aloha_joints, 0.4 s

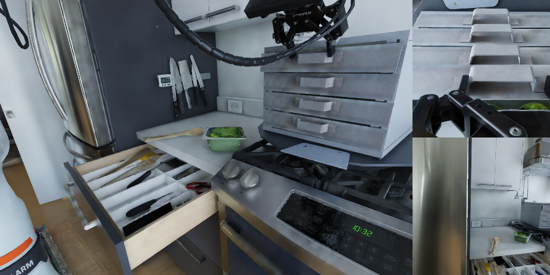R joints -11 2 -19 -101 16 130 -29, 618 -306 333, 48 -6 -88, 15 99 1, 88. Camera 60 -500 339, 66 67 -33, 69 -72 -7
[-0.201, 0.027, -0.327, -1.765, 0.288, 2.265, -0.507, 1.00]

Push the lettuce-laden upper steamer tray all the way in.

[-0.203, 0.101, -0.327, -1.691, 0.317, 2.279, -0.520, 1.00]
